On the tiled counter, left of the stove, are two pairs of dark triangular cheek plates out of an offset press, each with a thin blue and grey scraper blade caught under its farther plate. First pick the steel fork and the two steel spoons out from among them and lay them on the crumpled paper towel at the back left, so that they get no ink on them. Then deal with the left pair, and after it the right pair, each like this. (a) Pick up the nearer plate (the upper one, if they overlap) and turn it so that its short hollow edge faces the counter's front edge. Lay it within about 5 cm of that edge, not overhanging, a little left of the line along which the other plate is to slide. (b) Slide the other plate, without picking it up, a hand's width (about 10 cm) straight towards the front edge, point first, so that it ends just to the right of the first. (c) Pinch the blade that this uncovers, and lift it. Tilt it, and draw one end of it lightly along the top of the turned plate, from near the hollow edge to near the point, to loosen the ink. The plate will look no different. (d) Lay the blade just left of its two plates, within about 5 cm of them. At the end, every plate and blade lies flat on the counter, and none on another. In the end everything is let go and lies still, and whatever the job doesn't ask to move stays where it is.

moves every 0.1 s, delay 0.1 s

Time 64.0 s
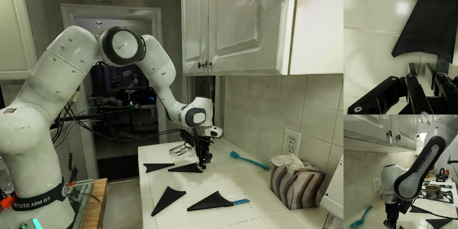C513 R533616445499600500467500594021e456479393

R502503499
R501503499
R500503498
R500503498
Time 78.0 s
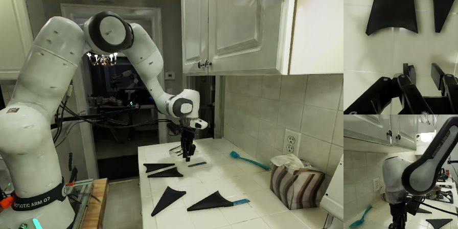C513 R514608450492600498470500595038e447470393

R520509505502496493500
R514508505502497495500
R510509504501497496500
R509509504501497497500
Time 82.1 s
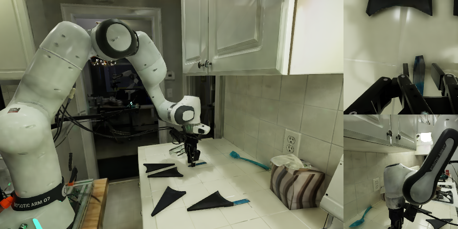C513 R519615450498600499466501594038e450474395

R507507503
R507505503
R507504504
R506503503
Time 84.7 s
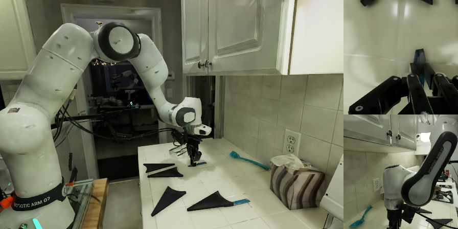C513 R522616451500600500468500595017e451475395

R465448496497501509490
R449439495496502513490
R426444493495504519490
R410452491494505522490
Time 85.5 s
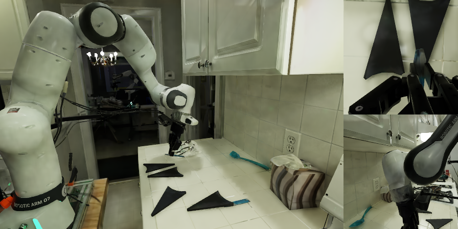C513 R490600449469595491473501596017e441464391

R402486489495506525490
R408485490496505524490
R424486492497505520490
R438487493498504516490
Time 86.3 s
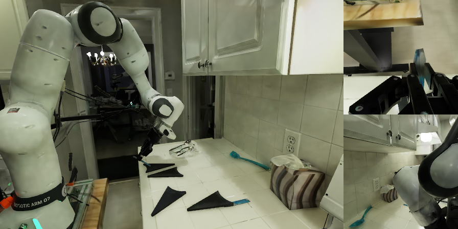C513 R453602445439578486479501598017e438463391

R490495503502502503490
R491494504502502503490
R491493504502501503490
R492493504502501503490
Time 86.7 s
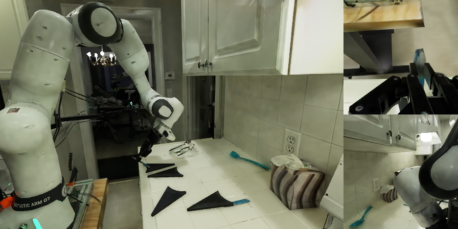C513 R452602444438577486480502598017e439463391

R492492505502501502490
R492492505502501502490
R493493504
R495493501
R497494499
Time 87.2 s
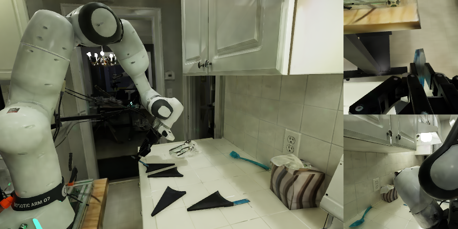C513 R450602446437577488481500598017e439463391

R498494497
R498495497
R499496498
R499498498
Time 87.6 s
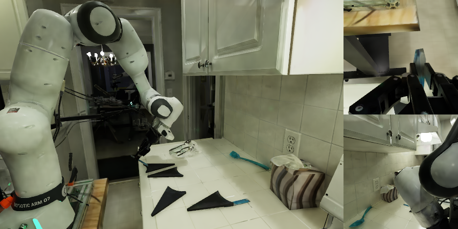C513 R450601445437577488481500598017e438463391

hold
hold
hold
hold
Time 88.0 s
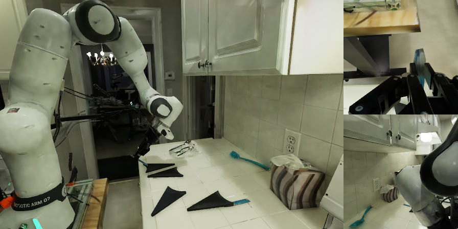C513 R449600445437576488481500598017e437462390

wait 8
R502504502
R504506503
R504509503
R504511503
R504512503
R505513504
R505512504
R506512504
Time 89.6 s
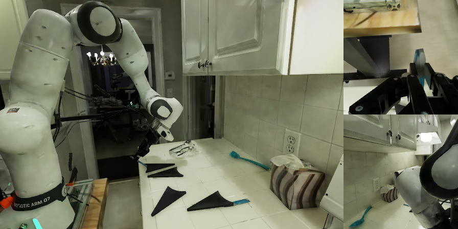C513 R449601444436576487481500598017e438463391

R508511505
R511511505
R517511506
R522511507
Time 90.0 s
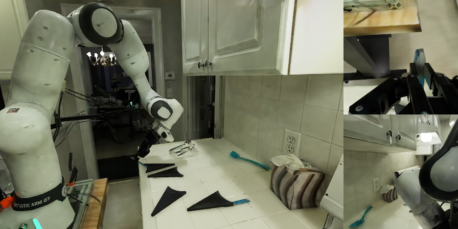C513 R449602445436576488481500598017e439464391

R527511507
R531511507
R533511506
R534510504
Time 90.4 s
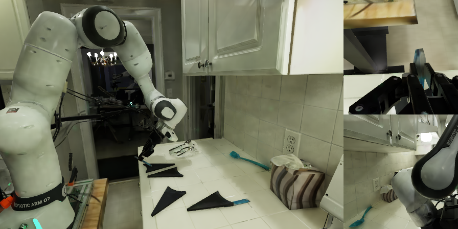C513 R455603447436577490483498598017e441466392

R534510504498498500490
R534510503498498500490
R534509503498497500490
R534509503498497500490
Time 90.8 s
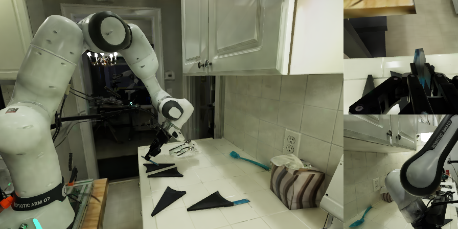C513 R463603449436577491483497599017e445469393

R533509504497497500490
R533508504497497500490
R531508504497497500490
R530507503497497500490
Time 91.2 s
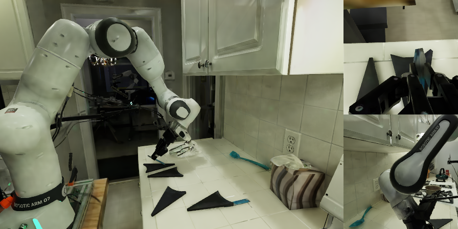C513 R471604450436576491483497598017e449473394

R524506501497498500490
R520506500498498500490
R514506499498498500490
R510506498497497499490
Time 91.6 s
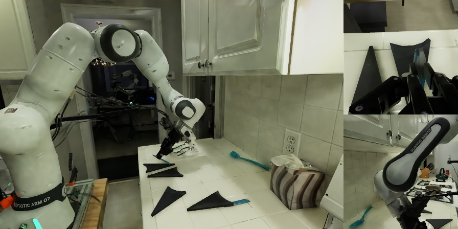C513 R477604452436576491483497599017e452476395

R507506497497497499490
R506506497497497499490
R505506497497497499490
R505506497497497499490
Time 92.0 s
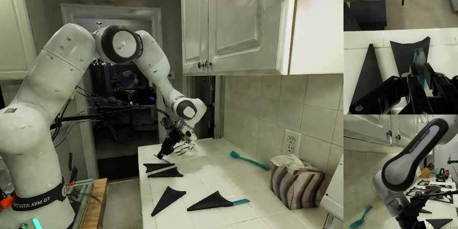C513 R478604452436576491483497598017e453477395

R504506498498498499490
R503505499
R502505499
R502505499
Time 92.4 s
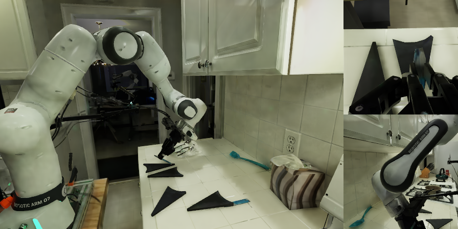C513 R478604451436576489480498598017e453477396

R501504500
R501504500
R501504500
R500503501499501497490
R498502503500501495490
R494504509501502489490
R489505514503502483490
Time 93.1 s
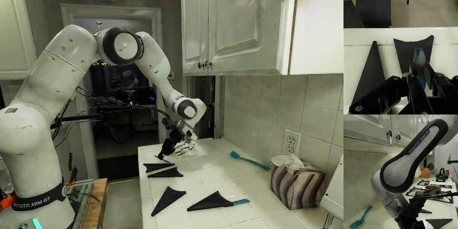C513 R479604451437577488480499598017e452477396

R481503519504503475490
R474499521505503470490
R469493519505504467490
R467488517506504466490
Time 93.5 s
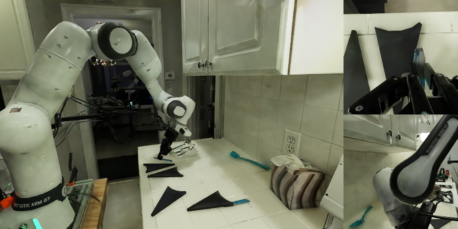C513 R477609460455589491480500598017e446472398

R471491511506504470490
R475496505505504474490
R483503498504504482490
R491508494504504487490
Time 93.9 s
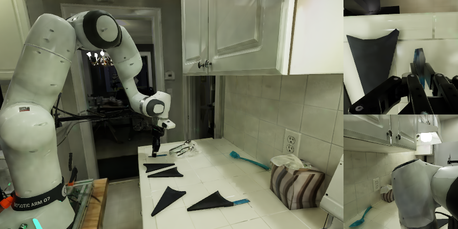C513 R469610468482598495481501598017e434465399

R497509492503503492490
R500507491502503495490
R501504493502503497490
R500502496502503498490
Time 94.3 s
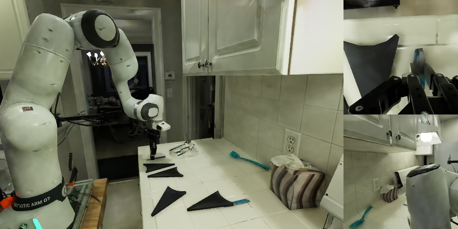C513 R467614467488599496482502598017e432464400

R500501497502503498490
R499501498502503498490
R499501498502503498514
R499501498502502498513
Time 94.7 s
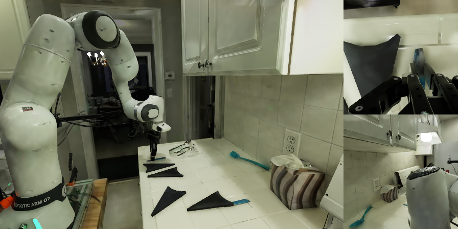C513 R467615466488599496482502598017e433465400

R499500498502502498513
R500499498502502498500
R500498498502502498500
R500498498502502498500
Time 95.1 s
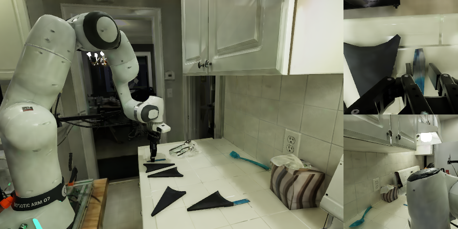C513 R467616466488599496482501598030e433465401

R499498497502502498500
R498497497
R498496497
R499495497
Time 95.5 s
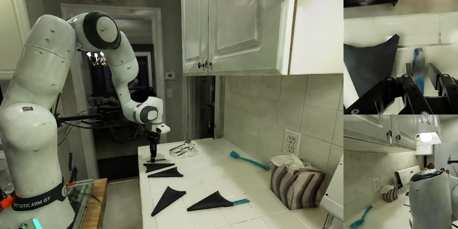C513 R467616467490599498483500599030e433465401

R499495498
R500496499
R500498500
hold
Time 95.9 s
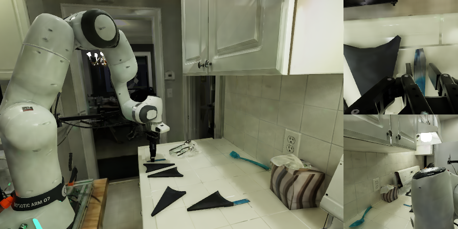C513 R467615466490600499484500599030e432464400

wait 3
R500496500
R500491499500501500500
R503483490500509500540
R505476481499516500540
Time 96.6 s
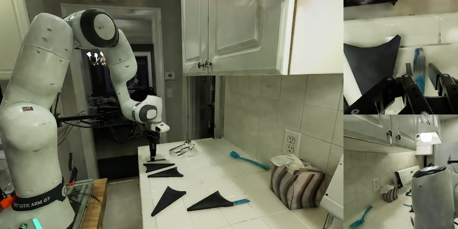C513 R467614466491600499485500599032e432463399

R510476461499532500540
R512477445500545500535
R515484429500558500525
R517489421500566498515
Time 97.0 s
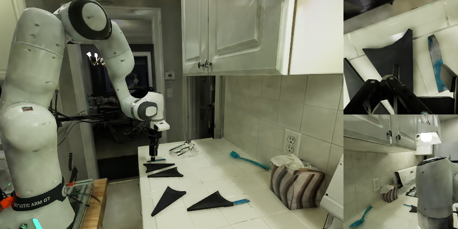C513 R472609456492600500517501599067e428459393

R518493417500570498506
R518495416500573498500
R518495417500574498500
R519495418500574498500
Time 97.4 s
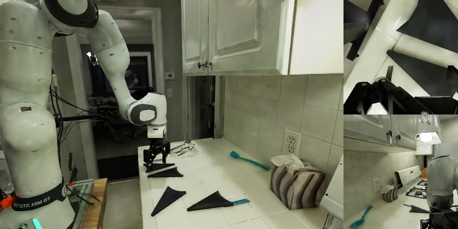C513 R479608431497600502577501564078e424454383

R519497420500574499500
R521499420499574499500
R520503429499566499500
R519507436499559499500
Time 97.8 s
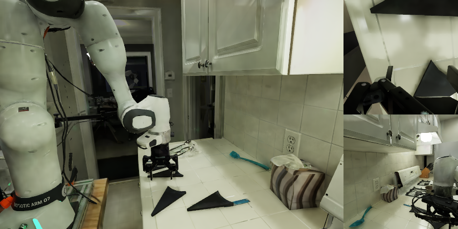C513 R485608405499600502600501493078e423452375

R514508454499543500500
R511509468499531500500
R509507484500518500500
R507507493500510500500
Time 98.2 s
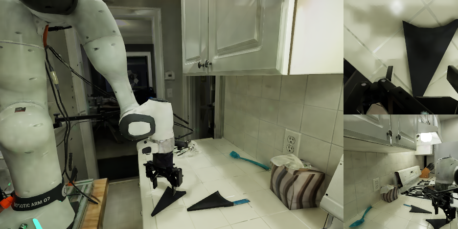C513 R488609391500600501587500451078e424452372

R506506497500505500500
R506505498500503499500
R506505498
R506504498
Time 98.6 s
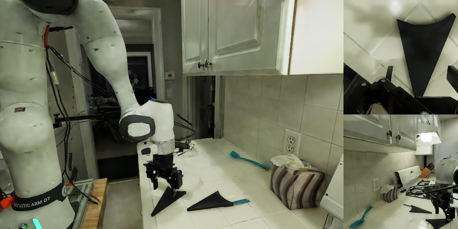C513 R488610390500600501584500446078e425452372

R505504498
R504503499
R504502500
R503500501
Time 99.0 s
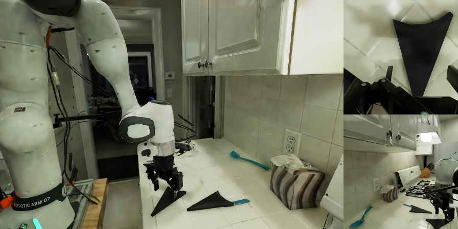C513 R489611389501600500583500444078e426452373

R502500501
hold
hold
hold
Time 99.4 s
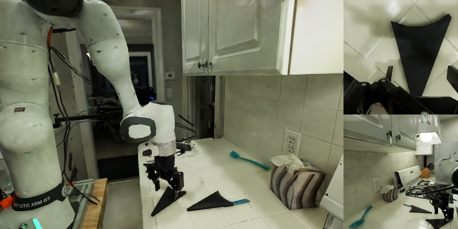C513 R490611389501600500583500445078e427453373

hold
R500504500
R500507500
R500510500
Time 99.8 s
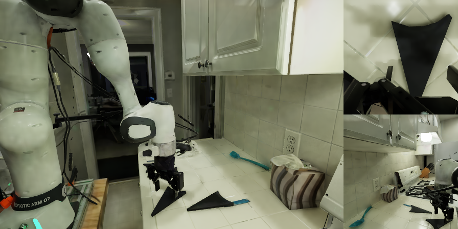C513 R489611390501600501584500445078e427453374

R501512500
R502512500
R502510500
R502508499
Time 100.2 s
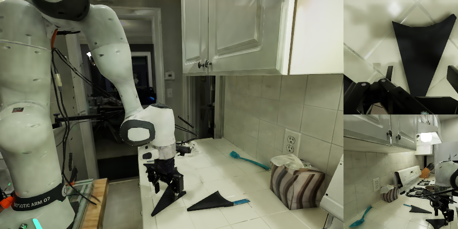C513 R489614390500600501584500445078e429454375

R502506499
R502505500
R502504500
R501503500
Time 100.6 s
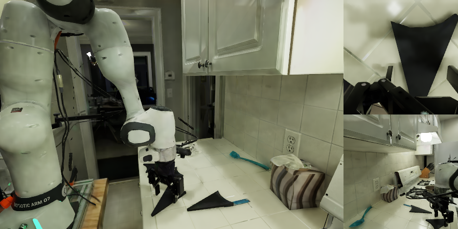C513 R489616390500600501584500445078e431455377

R501502500
hold
hold
hold
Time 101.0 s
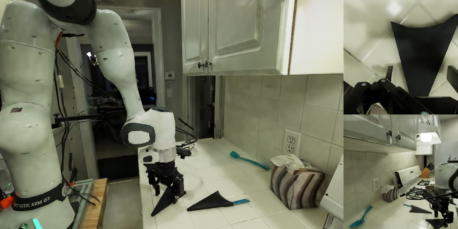C513 R489617390500600501584500445078e432455377

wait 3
R500500500500501500460
R500500500500501500460
R500500500500501500460
R500500500500501500460
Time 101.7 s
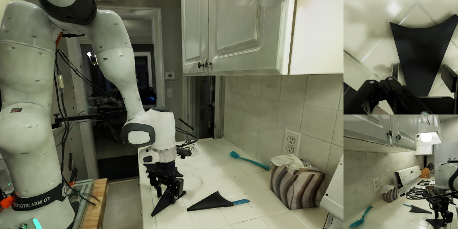C513 R490617390501600501584500445060e432455377

R500500500500500500460
R500500500500500501460
R500501500500500501460
hold
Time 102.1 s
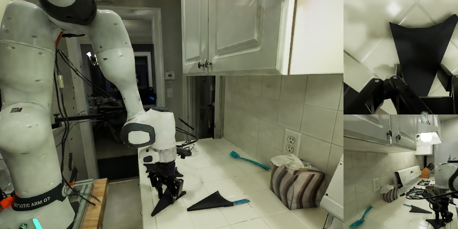C513 R490617390501600501583500445055e432455377

R499496500
R499491500
R499483500499498501490
R498476500499496501490
R497472502500486501490
R494471504501476501490
R493477504501460501490
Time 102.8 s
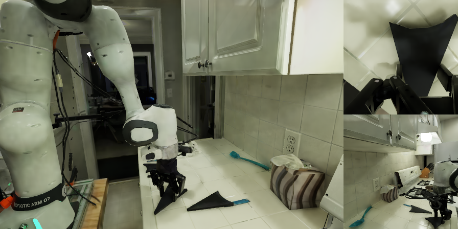C513 R492613389501600499588499452055e430454376

R491483502501447501490
R490489500500437502490
R490492499499432502490
R490493500499429502490
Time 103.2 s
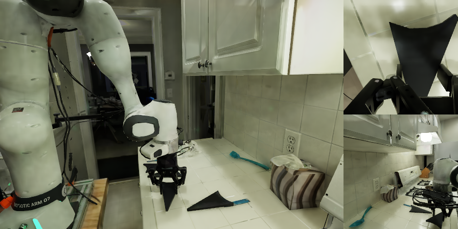C513 R492610391501600500600498502055e427453373

R492493501500428502490
R492492501500427502490
R493492500499427501490
R494492500499428501490
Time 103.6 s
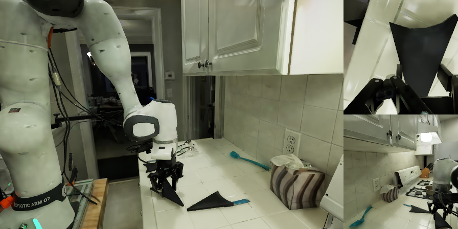C513 R491610392501600501573499568055e427453373

R495492500499429501490
R496495500499437501490
R496499500499445501490
R497505499499460501490
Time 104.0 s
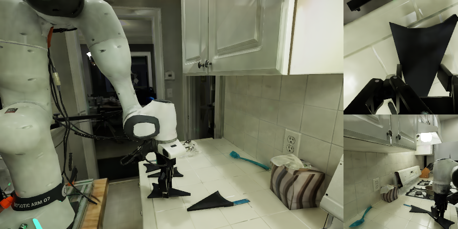C513 R490611392500600500514499599055e428453373

R497510498499471501490
R498513498499483500490
R500513498500490500490
R501509499500495499490
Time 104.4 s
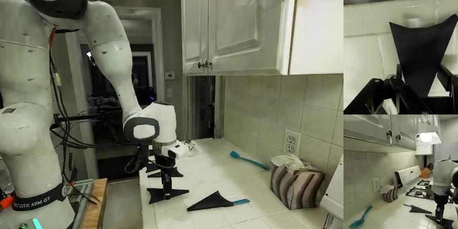C513 R489613392499600500486500599055e429454373

R502505500
R502501500
R502499501
R502499500
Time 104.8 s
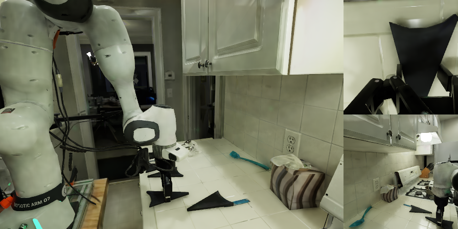C513 R489615392499600500484500599055e432455374

R502499500
hold
hold
hold
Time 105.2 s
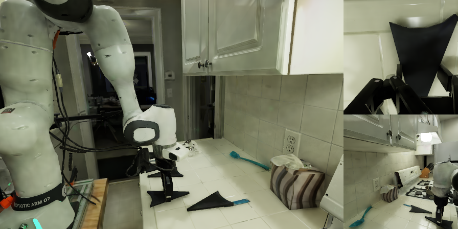C513 R490615392500600500483500599055e432455374

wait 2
R499501499
R499503499
R498503499
R498504500
R498503500500500501517
R498503500500500501517
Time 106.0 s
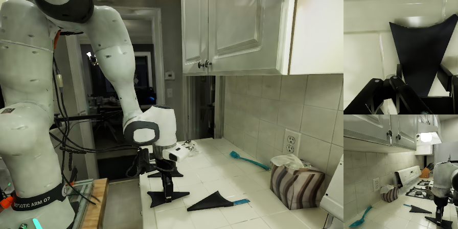C513 R490615392500600500483500598055e432455374

R499502500500500500517
R499502500500500500510
hold
R499502501
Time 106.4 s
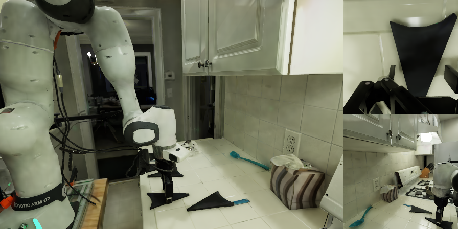C513 R490616392500600500482500598072e433455374

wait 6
R500496500
R500492500
R504486500
R508481500
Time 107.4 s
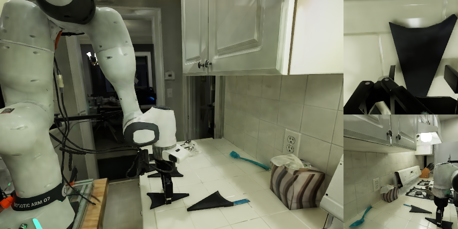C513 R490616392500600500482500598072e433455375

R522478500500498500460
R534478499499497501460
R553483498499496502460
R569488496499495502463
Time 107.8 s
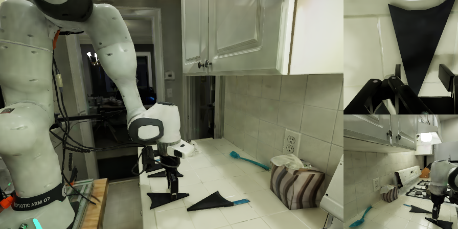C513 R496612394502600501481499598053e433455374

R581495496498494503473
R587502497498494503483
R589507499498493504494
R590509501498493504500
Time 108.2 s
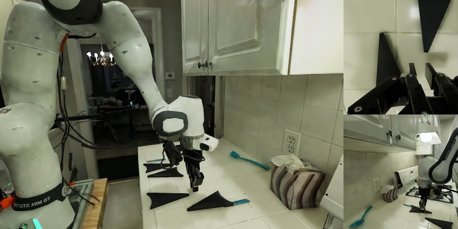C513 R519608393503600501475500597020e440459374

R580510502499494504500
R572509503499495504500
R553508502499496503500
R538505502499497503500
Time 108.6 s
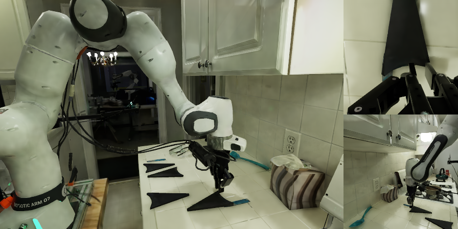C513 R542610393502600500470500595020e452468377

R521503501499498503500
R510500501500499503500
R504497500500500503500
R501496499
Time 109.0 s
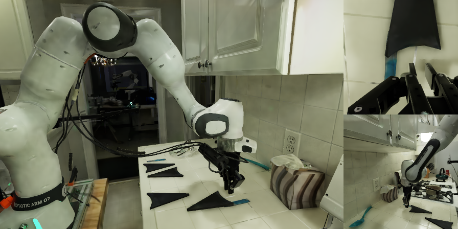C513 R549612393502600500468500595020e457473378

R500495498
R499495498
R500496498
R500497499
